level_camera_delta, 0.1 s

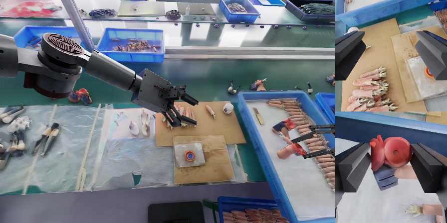R 488 451 143, -65 74 -15, -23 0 97, 43. L 99 364 226, 80 60 0, -15 19 -97, 57. Camera 563, 4 85 53, 100 -4 0

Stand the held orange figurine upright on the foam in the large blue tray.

R501515499500500500457 L499500503500499500502
